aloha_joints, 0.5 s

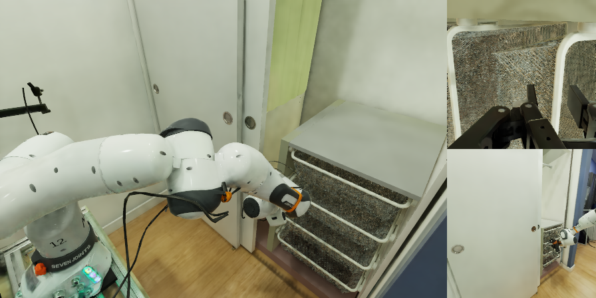R joints 134 -79 -145 -72 139 166 -99, 754 -207 -255, 86 3 -52, 52 -1 86, 35. Camera 29 -536 511, 58 59 -56, 70 -71 -2
[2.346, -1.385, -2.531, -1.261, 2.429, 2.890, -1.722, 0.39]

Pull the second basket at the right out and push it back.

[2.330, -1.385, -2.520, -1.235, 2.457, 2.895, -1.763, 0.39]
